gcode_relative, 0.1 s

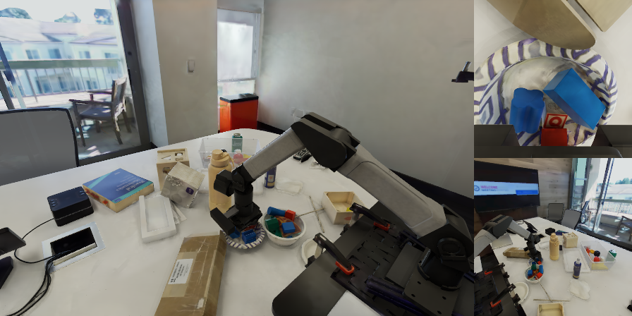R 471 61 53, 12 -17 -98, 99 -2 13, 26. Camera 45 528 621, 66 -59 -46, -66 -75 3

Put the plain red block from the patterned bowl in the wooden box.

G91 G1 X-0.3 Y-0.4 Z9.6 A0.0 B0.0 C0.0 S0.0
